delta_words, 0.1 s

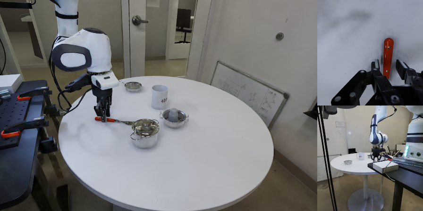R -198 437 601, 0 100 0, 11 0 99, 38. Camera 458, 3 52 85, 100 -6 0

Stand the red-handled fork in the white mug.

R right 5 down 7 away 1 tipaway 0 close 4
